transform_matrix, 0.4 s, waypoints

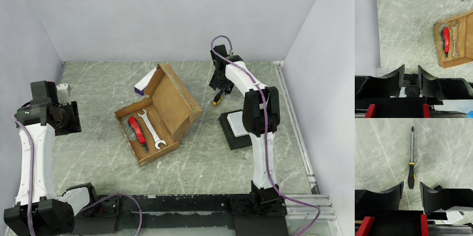R 501 -215 72, 42 -23 -88, -47 -88 1, 48. L 218 353 215, 49 9 -87, 19 -98 1, 40. Camera -189 2 958, 52 -1 -85, -1 -100 1
right matrix: 0.779 -0.470 0.416 0.501 -0.407 -0.883 -0.235 -0.215 0.477 0.013 -0.879 0.072; gripper: 0.048
left matrix: 0.852 0.189 0.489 0.218 0.168 -0.982 0.088 0.353 0.497 0.007 -0.868 0.215; gripper: 0.040

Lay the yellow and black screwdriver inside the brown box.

right matrix: 0.743 -0.506 0.439 0.512 -0.439 -0.863 -0.251 -0.215 0.506 -0.006 -0.863 0.081
left matrix: 0.852 0.189 0.489 0.218 0.167 -0.982 0.088 0.352 0.497 0.007 -0.868 0.215
